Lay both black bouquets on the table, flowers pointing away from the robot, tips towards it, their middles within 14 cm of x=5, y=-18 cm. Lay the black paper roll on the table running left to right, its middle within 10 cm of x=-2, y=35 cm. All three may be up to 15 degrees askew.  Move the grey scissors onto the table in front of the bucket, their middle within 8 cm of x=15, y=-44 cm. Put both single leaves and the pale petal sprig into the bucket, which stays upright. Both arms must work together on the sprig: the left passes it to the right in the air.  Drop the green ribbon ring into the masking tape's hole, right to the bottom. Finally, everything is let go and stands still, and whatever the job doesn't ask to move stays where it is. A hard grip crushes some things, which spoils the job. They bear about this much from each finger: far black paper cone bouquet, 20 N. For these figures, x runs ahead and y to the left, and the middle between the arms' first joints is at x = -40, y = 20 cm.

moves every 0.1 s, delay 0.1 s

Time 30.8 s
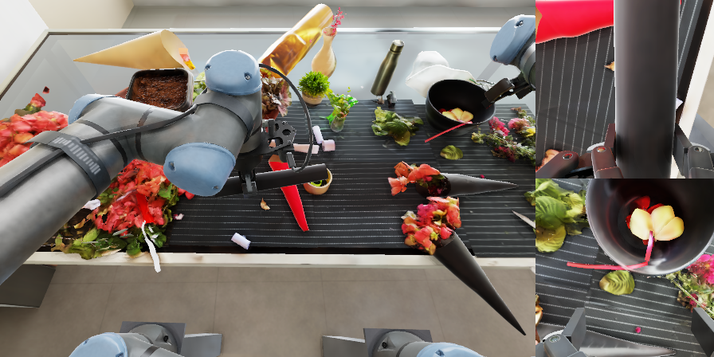C560 R659633385509597521596487523088 L488640325500600500519500402045

hold
L497506501
L489522506500503500490
L476546510500505500490
L464566511500507500490
L455577506500508500490
L452579498500509500490
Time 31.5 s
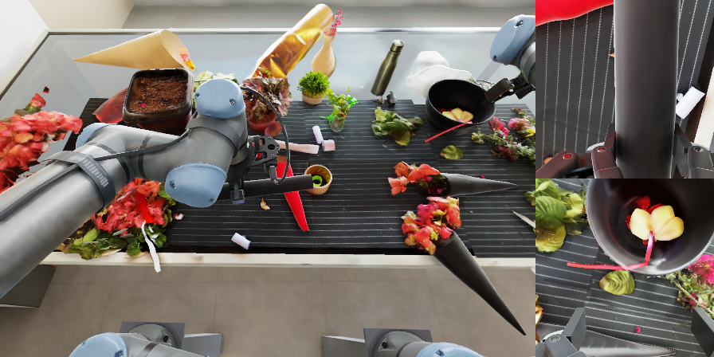C560 R659633385509597521596487523088 L479657328500600500513500401045

L452575490499509500490
L458565483499507500490
L467550482499506500490
L480531486500504500490
L491514493
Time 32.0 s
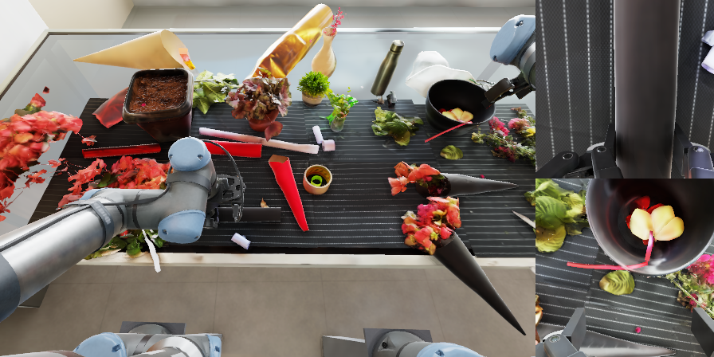C560 R659633385509597521596487523088 L461686323500600499501499400045

L498504498
hold
hold
hold
L500500500500500500519
L500500500500500500519
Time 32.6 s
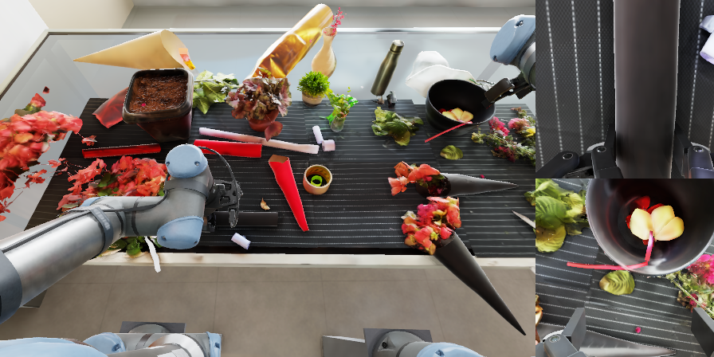C560 R659633385509597521596487523088 L459688322500600500499500400045

L500491500500500500519
L500482500500500500509
L490468501
L480462501
L465461502500500500510
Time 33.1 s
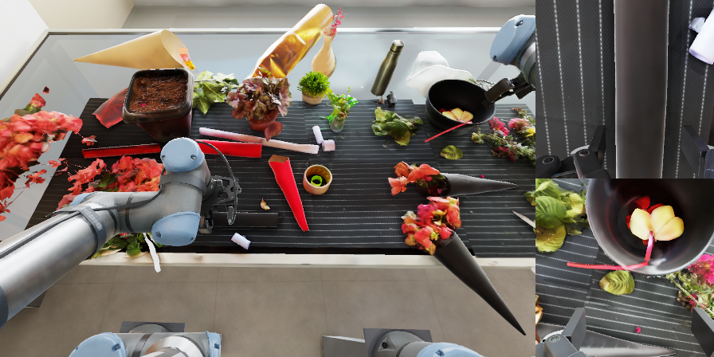C560 R659633385509597521596487523088 L458681321500600499499499400064

L458465502500500500510
L453468502500500500515
L453467501501500500506
L455468501501500500511
L457470501501500500506
